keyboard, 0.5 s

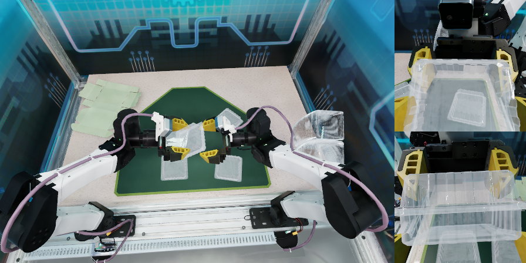R 18 616 352, -99 13 -2, -2 -1 100, 92. L -35 592 348, 99 11 6, 6 0 -100, 82. Camera 824, 0 85 53, 100 0 0

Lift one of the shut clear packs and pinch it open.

R> a8 r1 s2 q1 L> x14
